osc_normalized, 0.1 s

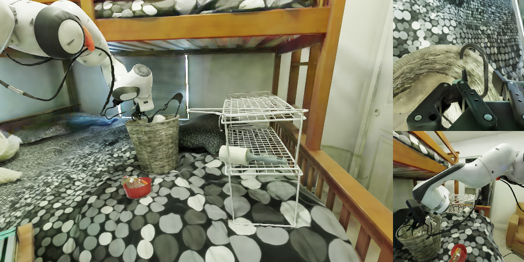R 625 570 266, 20 70 -68, 71 38 60, 44. Camera 219 -481 510, 57 77 -30, 80 -60 -1

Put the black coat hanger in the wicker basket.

[0.000, 0.000, 0.000, 0.000, 0.000, 0.000, 0.02]
